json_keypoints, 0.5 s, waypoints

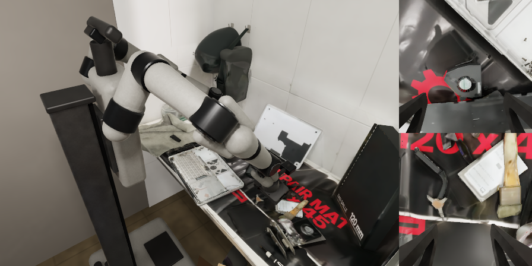R 374 -393 108, 42 11 -90, 4 -99 -11, 56. L 479 -27 87, 2 -5 -100, -55 84 -5, 81. Camera -199 -740 802, 48 67 -56, 81 -58 0
{"right": {"points": [323.6, -406.6, 216.0, 372.4, -355.1, 112.1, 375.1, -430.6, 103.7]}, "left": {"points": [476.2, -21.8, 206.5, 451.5, 14.8, 84.0, 506.6, -69.5, 89.3]}}

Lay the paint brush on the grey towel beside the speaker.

{"right": {"points": [348.6, -444.1, 206.2, 400.1, -399.9, 100.1, 404.1, -476.0, 97.7]}, "left": {"points": [501.8, -22.9, 181.1, 469.8, 16.9, 61.0, 533.4, -63.3, 61.1]}}
